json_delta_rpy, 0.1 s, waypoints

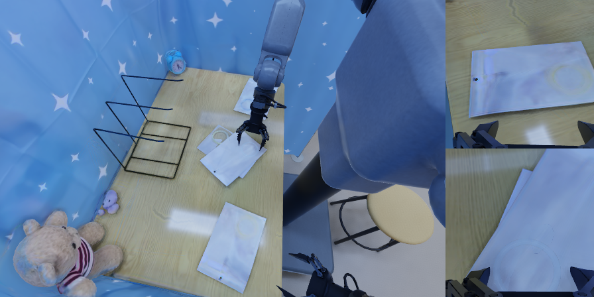R 248 -131 20, 6 42 -91, 99 -13 0, 89. L 117 300 103, 65 -26 -71, -37 -93 0, 89. Camera 289 319 764, 8 -49 -87, -99 -16 0

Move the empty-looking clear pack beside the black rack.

{"right": {"position": {"x": -0.8, "y": -0.1, "z": -9.2}, "rotation": {"roll": -0.1, "pitch": 0.2, "yaw": -0.1}}, "left": {"position": {"x": -0.2, "y": 0.1, "z": -0.8}, "rotation": {"roll": 0.0, "pitch": 0.1, "yaw": 0.0}}}
